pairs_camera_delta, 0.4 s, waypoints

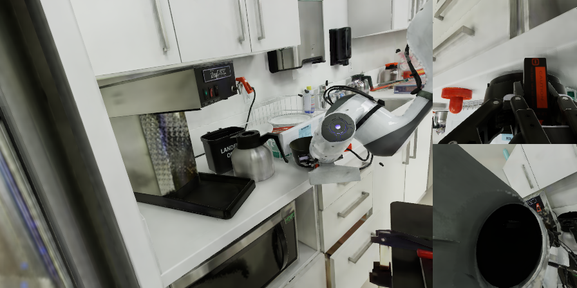R 363 68 842, 25 32 91, -97 13 22, 25. Camera 418, -18 -94 -29

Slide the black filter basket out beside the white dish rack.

position x=+0 y=+0 z=+0 rotation rx=-0.1 ry=-0.1 rz=+0.1 grip=-19
